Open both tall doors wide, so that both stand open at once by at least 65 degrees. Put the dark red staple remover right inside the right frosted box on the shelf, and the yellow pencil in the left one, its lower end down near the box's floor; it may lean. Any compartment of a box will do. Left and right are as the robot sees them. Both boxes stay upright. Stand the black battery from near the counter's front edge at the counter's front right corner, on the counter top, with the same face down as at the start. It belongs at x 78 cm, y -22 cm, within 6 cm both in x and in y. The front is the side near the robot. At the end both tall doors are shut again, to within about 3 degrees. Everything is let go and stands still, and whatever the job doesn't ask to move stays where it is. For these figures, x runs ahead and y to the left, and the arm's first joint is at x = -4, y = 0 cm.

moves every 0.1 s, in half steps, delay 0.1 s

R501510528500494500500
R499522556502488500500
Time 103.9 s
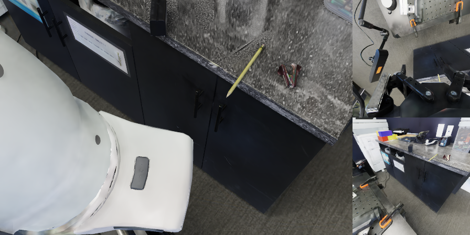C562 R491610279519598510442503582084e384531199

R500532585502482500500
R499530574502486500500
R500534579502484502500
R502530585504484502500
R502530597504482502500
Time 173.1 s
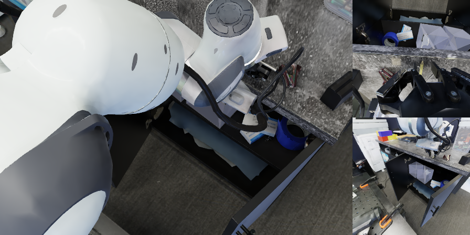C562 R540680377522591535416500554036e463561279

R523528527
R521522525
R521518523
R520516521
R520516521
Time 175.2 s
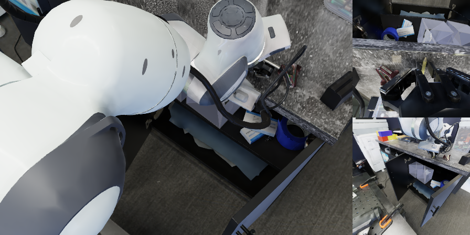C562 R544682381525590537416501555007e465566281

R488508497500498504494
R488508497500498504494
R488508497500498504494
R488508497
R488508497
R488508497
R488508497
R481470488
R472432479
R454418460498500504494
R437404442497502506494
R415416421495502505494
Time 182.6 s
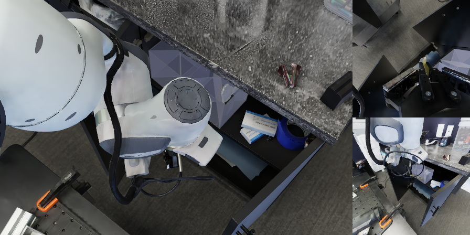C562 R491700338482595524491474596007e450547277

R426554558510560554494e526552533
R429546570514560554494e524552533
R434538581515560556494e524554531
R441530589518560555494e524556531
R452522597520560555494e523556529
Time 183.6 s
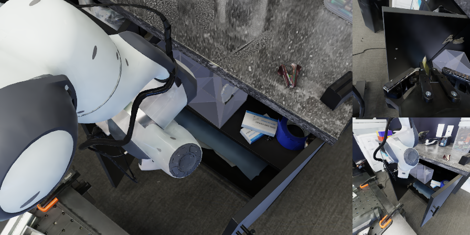C562 R470707373462557573576475560007e455564288

R525490596529552542494e518554518
R534488589528550538494e516552516
R541486580528546536494e514550514
R546486568528544532494e515548512
R551486559527540529494e513546512
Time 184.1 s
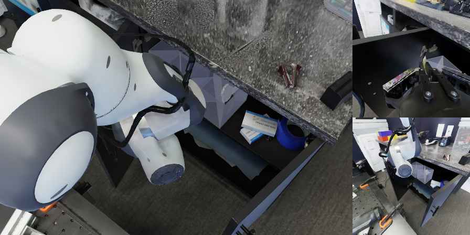C562 R476702391479532592595485527007e457573291

R553488547525538525494e513544510
R552490539523534523494e511540507
R549492530520530521494e509536505
R541496523516526518494e509532505
R536498517514520516494e508526503
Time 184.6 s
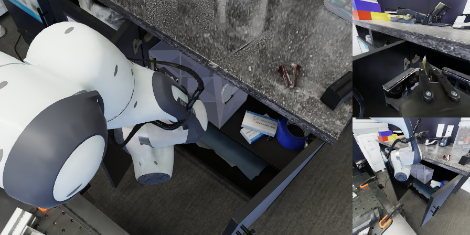C562 R486699399498516599600495503007e457579293

R527500511510516513494e508522501
R518504504507510509494e508516501
R508506499503506506494e506512499
R502508496501504506494
R500508496501502506494
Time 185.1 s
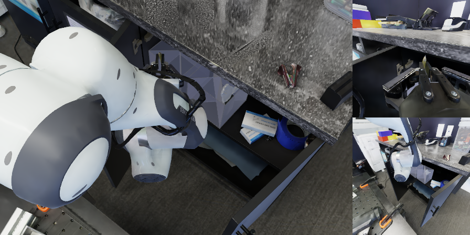C562 R490698401504511599600498496007e458581294

R498508496501502506494
R498508496
R500508496
R502504496
R504502497
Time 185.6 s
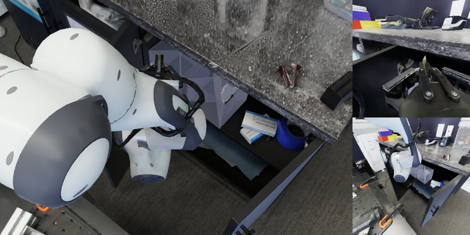C562 R489699401504511599600500496007e458582294

R504498498
hold
hold
hold
hold
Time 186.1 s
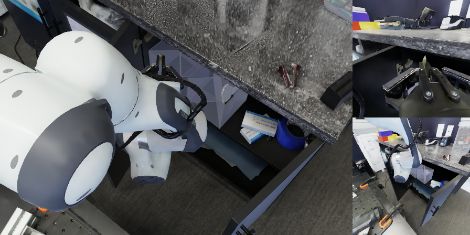C562 R490699400505510599600501495007e459584294

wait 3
R514508516512506497494
R528514532525512497494
R535530543529516495494
R535548545525518495494e531618496
R525560539515514496494e529608491
R522560535506512497494
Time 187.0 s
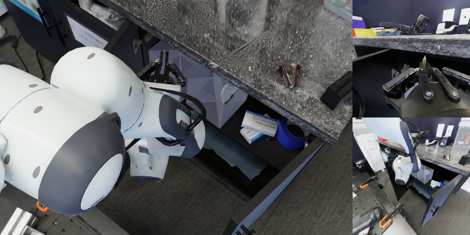C562 R493702406512498599599502489007e460594294

R520558533498512498494
R514562534490510497494
R509566543484508498494e500562496
R504572549482508500494e497568496
R508580551480508500494
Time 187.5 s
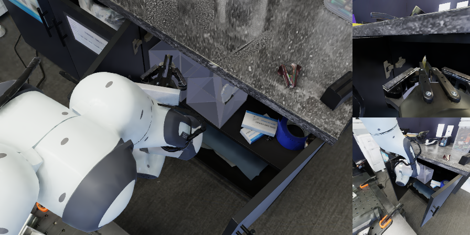C562 R495713412517502598598502483007e462607294

R510586548482508500494
R511582540484506500494
R508576535486506498494e476594495
R502568532488504499494e477588493
R503556529490504499494
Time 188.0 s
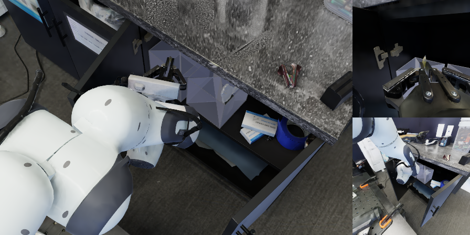C562 R496726418521511597598502479007e459619293

R505548523492502499494
R502540518492500497494
R498534518492498497494
R494530517492498497494
R492526517494498499494
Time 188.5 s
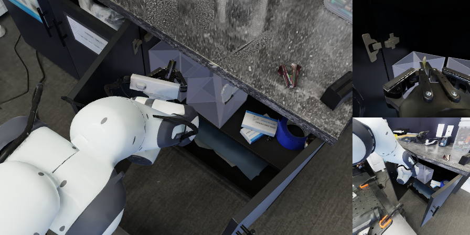C562 R498732420524515596597501476007e456629292

R490526517494498499494
R490526515494498501494
R490520513
R493514511
R493510509
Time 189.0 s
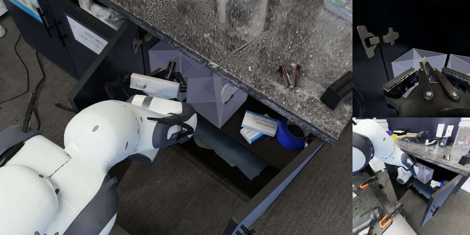C562 R498735422524516596597501475007e453634292

R491508507
R491506505
R489506505
R489506505
R491504505
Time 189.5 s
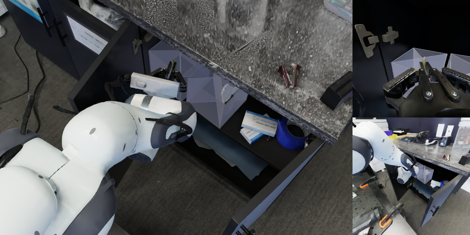C562 R497735422524517595597501475007e452636292

R494504501
hold
hold
hold
hold
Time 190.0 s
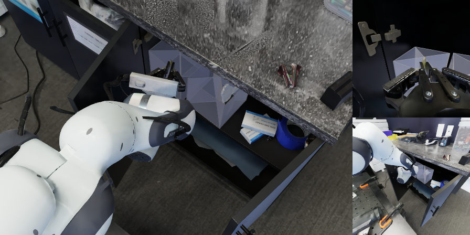C562 R497736422523518596597500477007e451636292

R502496500
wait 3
R500498500500500500540
R500498500500500500540
R500498500500500500540
R500498500500500500534
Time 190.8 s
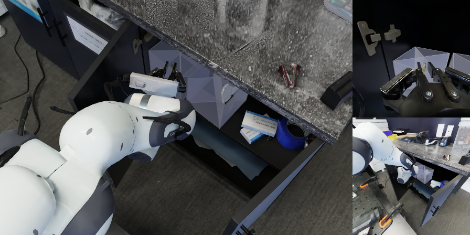C562 R497736422523518596597500477030e451636292

R500498500500500500522
R500498500500500500510
hold
hold
hold
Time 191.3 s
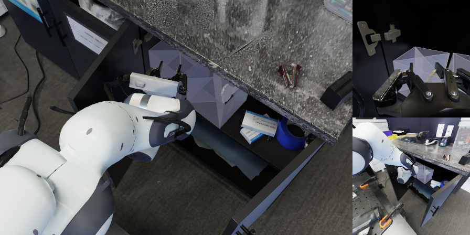C562 R497736422523518596597500477052e452634292

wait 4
R493488473
R484480446
R476472418
R477474423
R480452403492502501500e596356475
R479430389490502501500e600342460
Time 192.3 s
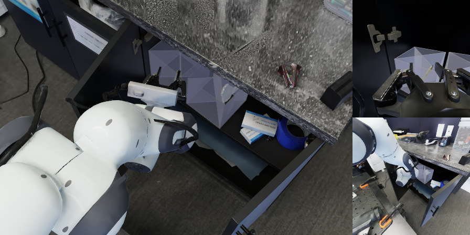C562 R496734413523516596597501477052e461622290

R492402380488502503500
R505382376484502502500
R517368377481500504500
R520362384482500502500e551306426
R528366389479498504500e534318423
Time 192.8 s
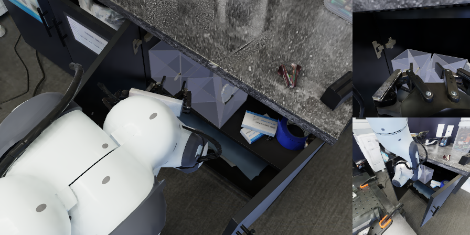C562 R501717394526523594596502473052e474596282

R533374393477498503500
R550382403477500503500
R561388411479500506500
R578398425479500506500
R588406436479500508500
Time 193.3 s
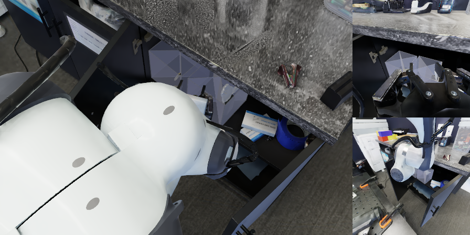C562 R515696377526535590596500473052e477571270

R588424452481500506500
R583438466485502506500
R577452477487502505500
R556470491491502505500
R559472495492502503500
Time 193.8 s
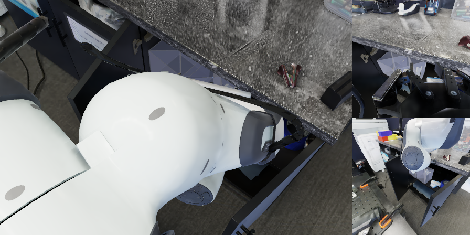C562 R531684367525545586596500472052e476560263

R567470494489502505500
R580462492489502505500
R569464496492504503500
R573460495492504501500
R573462493492504503500
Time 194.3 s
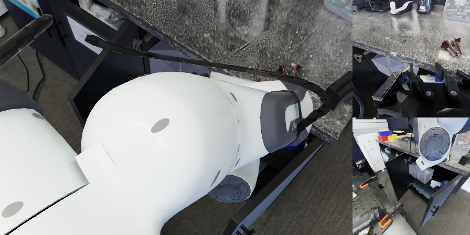C562 R542679364524551583596500473052e476559261

R578460491490504503500
R569464496494504503500
R563464498494504501500
R553470498494504501500
R549474498494504501500
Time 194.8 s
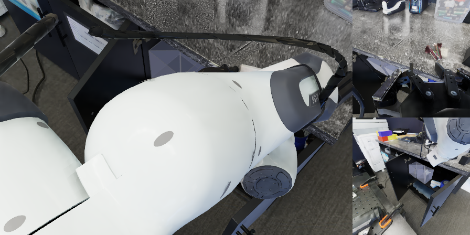C562 R554674361522556580596501473052e477559260

R544476499496504502500
R540478501
R536482500
R534484500498504500500
R532484502
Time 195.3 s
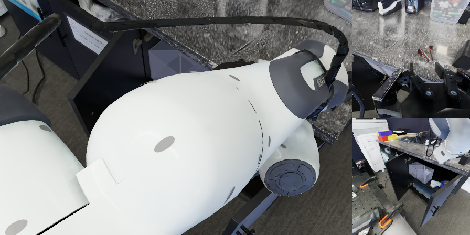C562 R559672360522558579596501473052e477559259

R532484504498504500500
R530484504
R526486505
R519488506
R515490510
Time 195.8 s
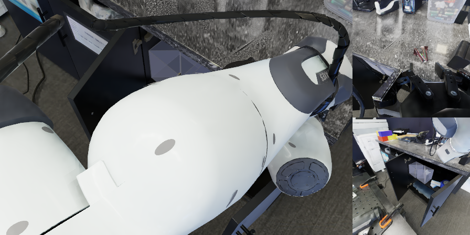C562 R562671358522559578596501472052e477559259

R513490510
R513490512
R513490512
R511492509
R507498507
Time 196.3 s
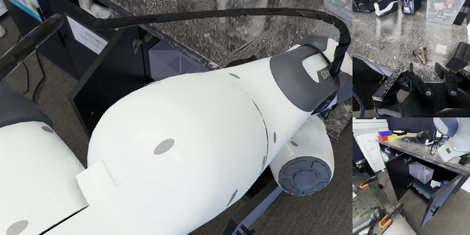C562 R563669359522558578596501472052e477559259

R506502503
R504504500
R502506500
R502506500
R502506500
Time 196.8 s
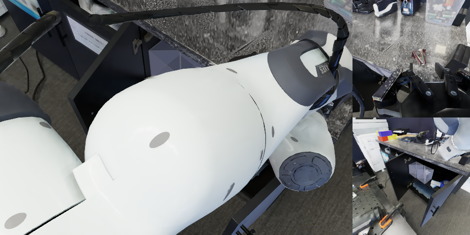C562 R563669360523558578596501471052e477560260

R502504500
R500504500
R500504500
R500504500
R500504500
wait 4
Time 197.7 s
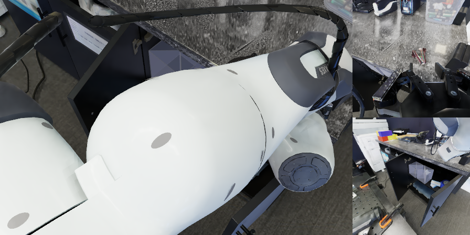C562 R563669360523558578596501471052e477561260

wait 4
R506518519498498500500
R510530533
R513540542498496500500
R512536536
R512534532
R515526526
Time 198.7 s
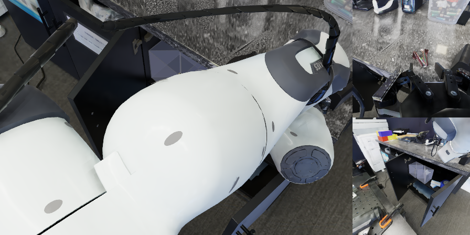C562 R564675365521559578596500473052e479566263

R513520524
R511516522500498500500
R509514521
R508514519
R508514519
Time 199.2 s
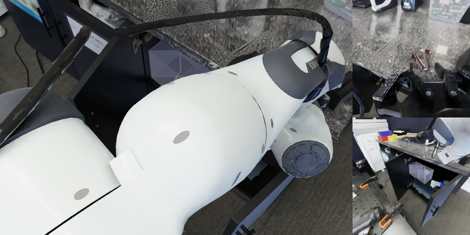C562 R566678368521559578597500474052e480571266

R506514519
R504510515
R503506510
R501502508
R502500504
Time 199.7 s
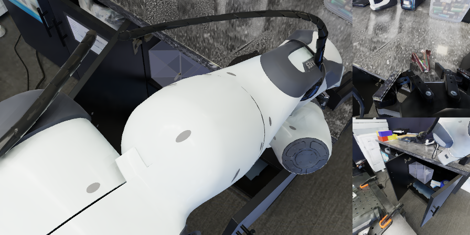C562 R567680370521559578597500474052e480574267

R500498504
hold
hold
hold
hold
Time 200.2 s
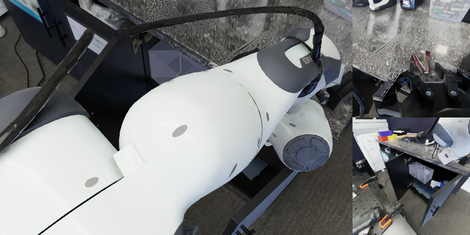C562 R567680371521559578596500474052e480574268

hold
R498500500500498500460
R498500500500498500460
R498500500500498500460
R498500500500500500464
R498500498500500500474
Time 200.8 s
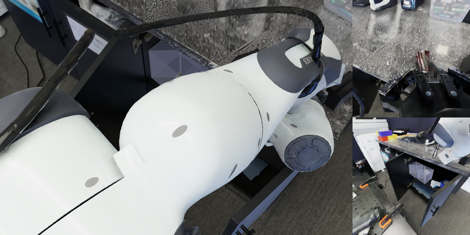C562 R567680371520559578597500475025e480574268

R498500498500500500476
R498500498500500500476
R498500498500500500476
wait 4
R482466484
R465430470500502500490
R439426458500508502490
R415426451500512500490
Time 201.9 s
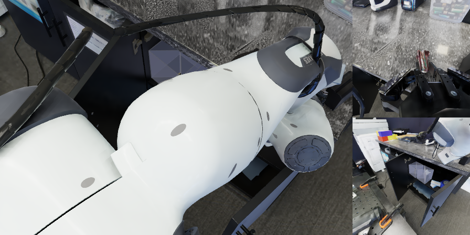C562 R566677370521558578596501473025e479570267

R403442450496512500490
R391464448494514499490
R389478448494514499490
R391484448494514499490
R411486455494510499490
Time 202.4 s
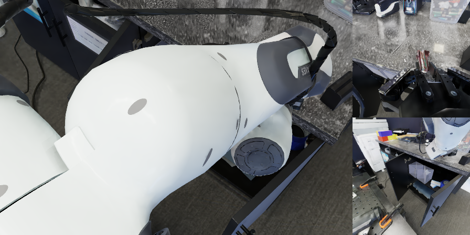C562 R550672364529558576593502463025e473557263

R422484458494510499490
R434480464494510499490
R439480468494508497490
R447480473494508497490
R453480476496506498490
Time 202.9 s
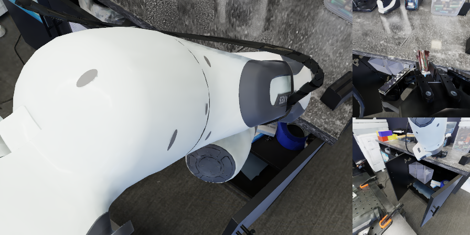C562 R539672359533560573590502457025e468551262

R460478479
R466478482498504496490
R470478482
R472478484
R469480486500504496490
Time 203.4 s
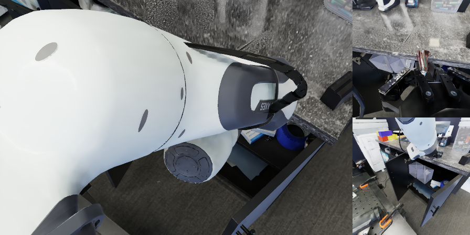C562 R534672357535561571589502455025e465548263

R473478487
R479478489
R485478492
R489478493
R489478493
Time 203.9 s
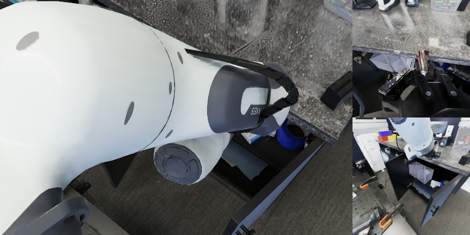C562 R532672356536561571589502453025e463546263

R489480493
R489480495
R490484497
R494490497
R498498500
